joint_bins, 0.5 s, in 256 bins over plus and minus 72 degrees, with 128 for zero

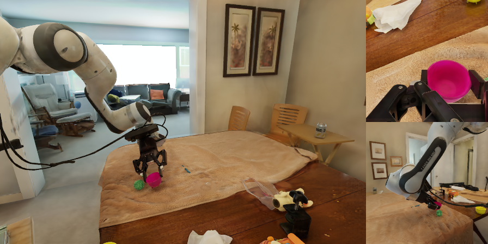R joints 28 46 -4 -93 -32 89 -5, 505 70 60, -34 -78 -53, -77 55 -32, 59. Camera 202 -455 441, 63 73 -27, 75 -66 -1

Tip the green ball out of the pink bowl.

125 134 128 137 126 127 112 54
